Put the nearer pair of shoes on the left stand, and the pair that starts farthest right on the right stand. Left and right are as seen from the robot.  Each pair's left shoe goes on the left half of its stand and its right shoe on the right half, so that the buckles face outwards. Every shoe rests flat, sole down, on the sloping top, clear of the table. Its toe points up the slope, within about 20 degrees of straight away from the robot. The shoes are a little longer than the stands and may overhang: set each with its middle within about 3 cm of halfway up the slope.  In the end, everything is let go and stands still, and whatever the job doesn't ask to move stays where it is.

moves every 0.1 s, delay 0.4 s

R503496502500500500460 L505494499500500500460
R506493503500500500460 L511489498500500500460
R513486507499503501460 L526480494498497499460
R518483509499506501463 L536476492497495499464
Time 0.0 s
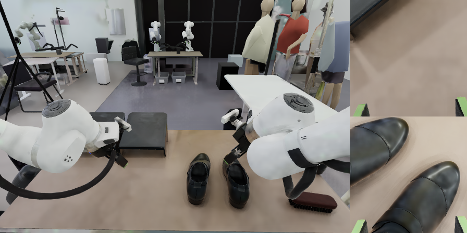C528 R557620393481585548578483561082e605512269 L446628394518588545584511446081e399513275

R528481514498510502471 L549476489496494499475
R534483517498513502480 L554479489495492499484
R538485520497516503489 L557484489494490498494
R539487521497518504500 L559487491493489498500
R540492523497518504500 L558492490493489498500
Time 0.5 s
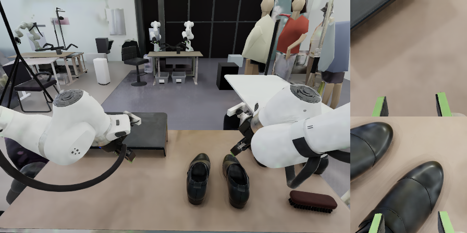C528 R564615396483586549582485556048e606512267 L459620391518589543586507449043e401514272

R540495524497518503500 L559493490493490498500
R540497523497518503500 L560494490494490497500
R540496523497518503500 L560495490494490497500
R536498521498514503500 L559496490495491498500
R533499520498511502500 L558496490495492499500
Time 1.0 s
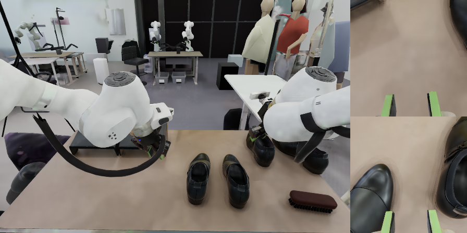C528 R582609406491587549595493531032e605512268 L486613385515592536593499464032e407514275

R526500516498508502500 L550496492497494499500
R522499513499505501500 L542497494498496500500
R514498509 L528498496
R509499506 L520498498
R504500503 L508499500
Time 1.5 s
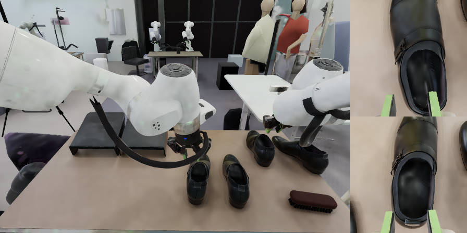C528 R604608418500589546600500502032e604512278 L519611378514595528598491481032e416517292

R501500502 L502500501
hold
hold
hold
hold
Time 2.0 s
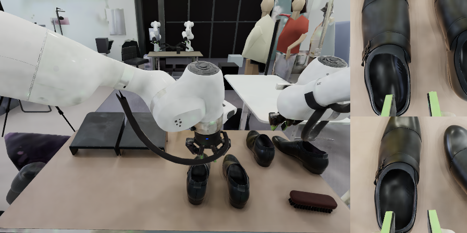C528 R610607421501589546600500498032e605513282 L531610376514595527598491483032e421520300

R500507502499501500500 L499506501
R501514503 L499512501499500500500
R503530506499505499500 L500528502497500500500
R505539509500508498500 L501537504495501500500
R504545510499506498500 L502542506497501500500
R503543512500503499500 L504539506
R503531511 L504530503
R502524509 L504523502
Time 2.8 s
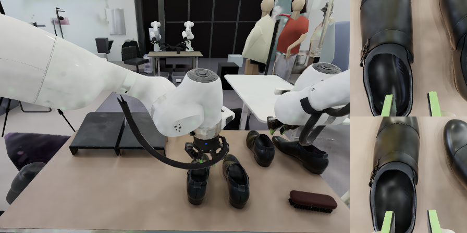C528 R610616423503590544600500494032e605513288 L530617376513596524598491484032e423521302

R501515506 L502514504
R502512505 L502512503
R501507503500500500468 L503507501499500500467
R500503502500500500468 L502504501499500500467
R500499501500500500470 L501500502500500500471
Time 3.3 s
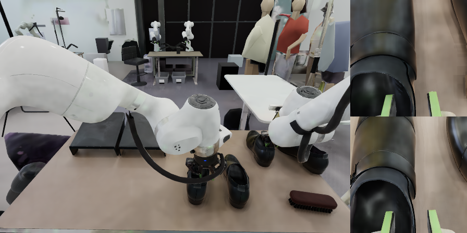C528 R611633427506590543599499490032e605517302 L531633378513597523598491483032e426526311

R500500500500500500479 L500500500500500500481
R500500500500500500488 L500500500500500500491
R500500500500500500494 L500500500500500500494
R500500500500500500494 L500500500500500500494
R500500500500500500494 L500500500500500500494
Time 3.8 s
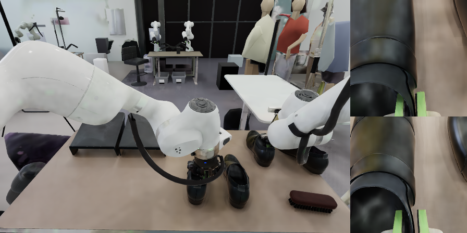C528 R612636428506590543599499490009e606518305 L532637379513597522598491483007e428527313

R500491500 L500492500
R499483500 L500484500
R486466499 L490469504
R473456498501500499494 L481460506
R454457497502499499494 L464460512502499499494
R447464496503499499494 L454465515503498499494
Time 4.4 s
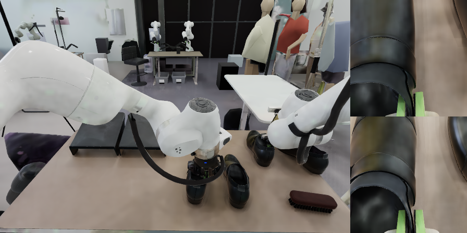C528 R612635428506590543599499490006e605518304 L532635379513597522598491484006e427527311

R441474497504499500494 L447474516503497499494
R440477497504499500494 L447477518503497499494
R439481497504499499494 L448482519504497499494
R438484497504499499494 L446486519504497499494
R437487498505498499494 L445489519505496499494
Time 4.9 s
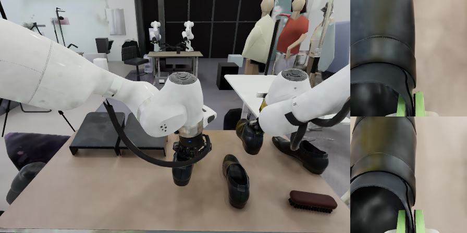C528 R592617427505589546600499491006e602514293 L516618385513596526599491486006e419519300

R437490499505498499494 L444491520505496499494
R436494499505498499494 L444494520505496499494
R436495499505499499494 L445495520505497499494
R436495499506499500494 L444497521505497499494
R436496500506498499494 L445498520505496499494
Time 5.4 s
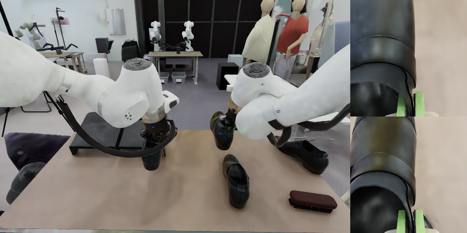C528 R559609425504585552600498495006e598514291 L488610396511594533599491493006e410515286

R435498500505498499494 L444499521504496499494
R435498500505499499494 L445499521505497500494
R435497500505499500494 L445499521504497500494
R435497500505499500494 L445499521504497499494
R435497500504499500494 L444498521503498499494
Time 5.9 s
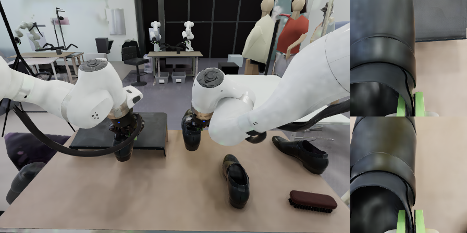C528 R525608423502581559600498499006e591517298 L458608407510590542599489500006e406514279

R434495500503499499494 L444497522504499499494
R435493500 L446497522
R436493500 L449497522
R444494501 L457496520
R452495501 L464497517
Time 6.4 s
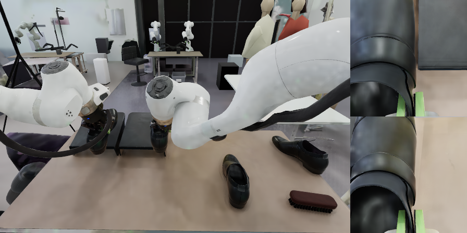C528 R491609421501577564600498501006e580525310 L428608417508588548599489505006e402513279

R468494502 L477497511
R478494502 L485498508
R491496502 L495498504
R496496501 L500499502
R500496501
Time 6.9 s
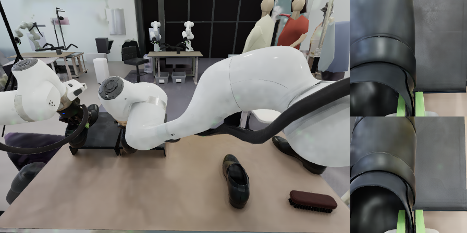C528 R463608419501577564600497502006e564538318 L404607426508587549599488505006e399514285

R499496501
R500496500
R500496500
R500497500
hold
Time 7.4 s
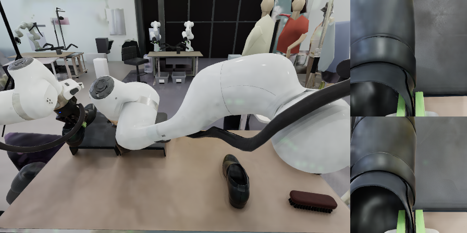C528 R459607419502576564600497501006e561541319 L402607428508587549599488505006e398514286

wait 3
R500500508 L500500506
R500499515 L500500512
R500501531 L501503524
R499504541 L501507531499501500494
R499511544 L501513529
